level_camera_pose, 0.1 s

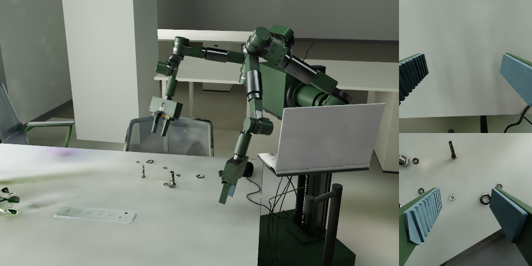R -185 658 1822, -26 91 -31, -77 -1 64, 55. L 100 757 1392, -26 96 -8, 36 18 92, 86. Camera 827, 0 34 94, 100 0 0
R454665705474591469423499564055 L525689598474596492536518592086

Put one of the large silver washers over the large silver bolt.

R449671709473591469423499564051
